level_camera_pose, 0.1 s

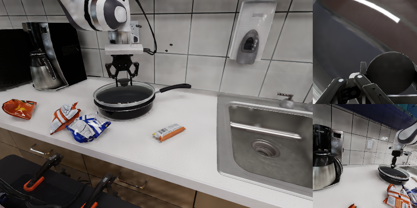R -145 245 650, -1 100 -1, -96 -1 -26, 58. Camera 361, 0 47 88, 100 0 0
R464561412499600499404499474058

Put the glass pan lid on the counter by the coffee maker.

R464549412500600500403500475018
